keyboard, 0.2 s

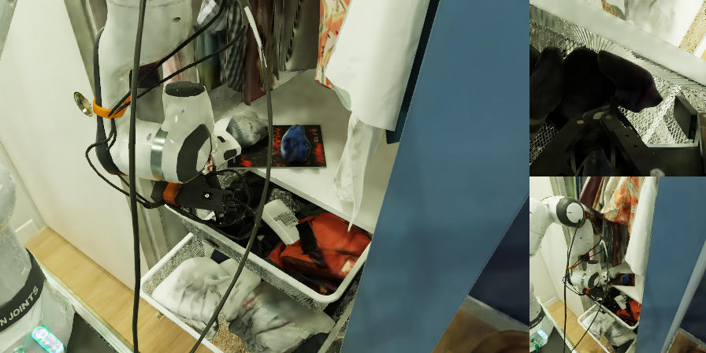R -132 771 652, 2 100 2, -98 1 19, 55. Camera 653, 0 70 71, 100 0 0

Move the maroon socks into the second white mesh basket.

> d1 f14
